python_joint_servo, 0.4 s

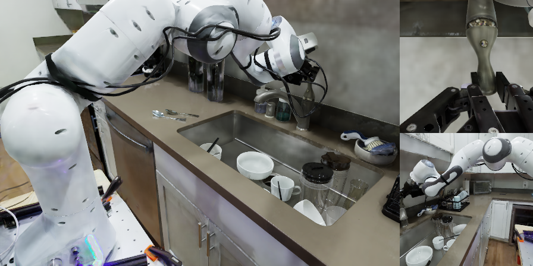R joints -10 52 15 -69 -49 169 39, 923 48 238, 78 -1 -63, 0 100 -1, 26. Camera -27 -498 526, 52 71 -47, 80 -60 -2
arm.servo_j([-0.168, 0.910, 0.266, -1.209, -0.848, 2.952, 0.687])
arm.gripper.move(0.026)

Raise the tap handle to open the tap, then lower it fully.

arm.servo_j([-0.109, 0.795, 0.115, -1.408, -0.922, 3.095, 0.861])
arm.gripper.move(0.000)
